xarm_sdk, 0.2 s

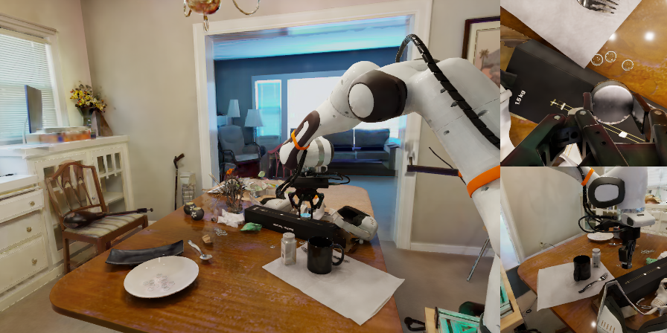R 507 -462 113, 0 -4 -100, 95 30 -1, 42. Camera 210 561 519, 46 -87 -19, -88 -47 -1
arm.set_servo_cartesian([507.3, -462.2, 113.3, -179.3, 2.1, 107.5])
arm.set_gripper_position(413)

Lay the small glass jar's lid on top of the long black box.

arm.set_servo_cartesian([518.4, -495.4, 105.7, -179.9, 0.4, 102.4])
arm.set_gripper_position(20)
